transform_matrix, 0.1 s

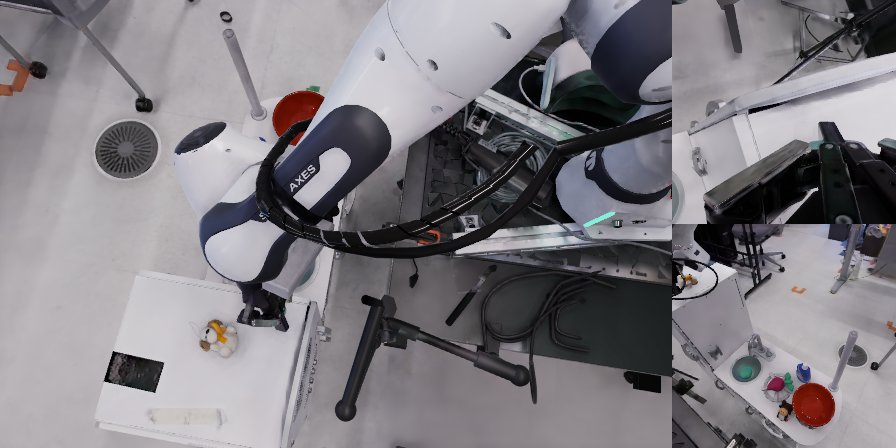R 495 354 412, -33 52 -79, 24 86 46, 0. Camera 396 396 1221, 6 -26 -96, -98 -21 0
matrix: -0.914 0.241 -0.326 0.495 0.042 0.856 0.516 0.354 0.403 0.458 -0.792 0.412; gripper: 0.000

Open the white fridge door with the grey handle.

matrix: -0.925 0.236 -0.298 0.483 0.035 0.833 0.553 0.351 0.379 0.501 -0.778 0.408
